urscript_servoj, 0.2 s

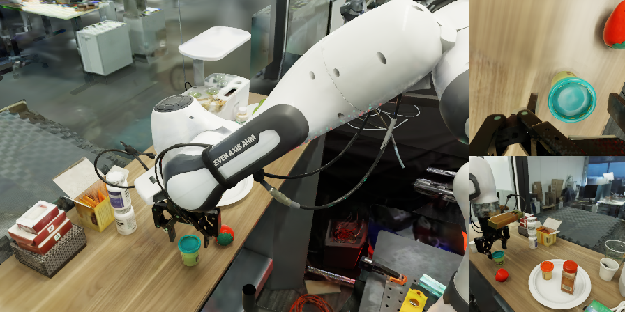R joints 53 24 -40 -117 19 133 -104, 571 149 61, 0 -3 -100, -96 -27 1, 70. Camera 201 630 702, 39 -72 -57, -88 -47 0
servoj([0.9331, 0.4258, -0.7009, -2.0392, 0.3303, 2.3214, -1.8149])
rq_move(40)

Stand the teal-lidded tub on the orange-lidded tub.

servoj([0.9053, 0.4457, -0.6724, -2.0472, 0.3853, 2.3481, -1.8657])
rq_move(41)
